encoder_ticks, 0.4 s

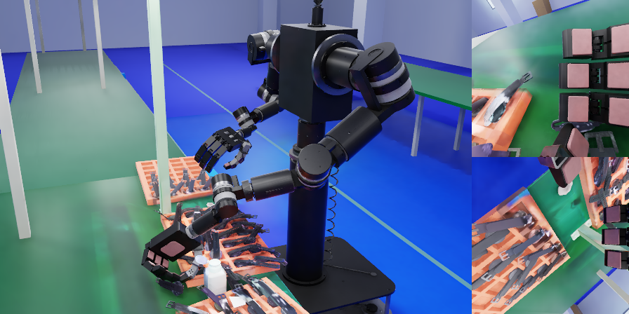R joints 84 -61 -114 -99 -28 -22 20, 325 -243 163, 14 75 -64, 99 -8 12, 80, tips -30 90 162, -5 172 196, -9 197 172, -7 217 144. L joints 32 85 137 28 110 30 98, 687 388 37, -14 4 -99, -99 -4 14, 8, tips -19 -100 154, -35 -102 125, -40 -124 103, -38 -141 78. Camera 940 1680 945, -32 -88 -34, -94 34 0
3004,1359,755,921,1732,1800,2280,80,-30,90,162,-5,172,196,-9,197,172,-7,217,144,2416,3011,3609,2364,3297,2387,3162,8,-19,-100,154,-35,-102,125,-40,-124,103,-38,-141,78

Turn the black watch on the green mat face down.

3004,1359,755,921,1732,1800,2280,80,-30,90,162,-5,172,195,-10,197,172,-7,216,143,2464,2986,3593,2428,3294,2322,3179,7,-19,-100,154,-35,-103,125,-40,-124,103,-38,-141,78
